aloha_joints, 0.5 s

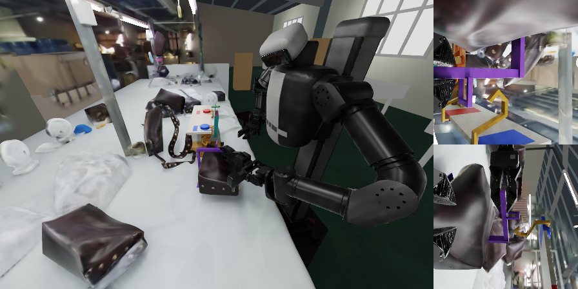R joints 47 -69 32 -104 -7 -64 -23, 177 -183 180, 74 67 0, 67 -74 0, 27. L joints -5 61 -51 -125 125 2 -16, 339 -6 219, 51 -86 -1, 0 0 100, 14. Camera 482 658 662, -15 -84 -52, -98 18 -1
[-0.086, 1.060, -0.894, -2.182, 2.179, 0.030, -0.273, 0.15, 0.823, -1.200, 0.563, -1.810, -0.118, -1.119, -0.398, 0.29]

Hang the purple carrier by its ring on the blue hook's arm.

[-0.047, 1.009, -0.908, -2.218, 2.126, -0.075, -0.233, 0.00, 0.823, -1.200, 0.563, -1.810, -0.118, -1.119, -0.398, 0.30]
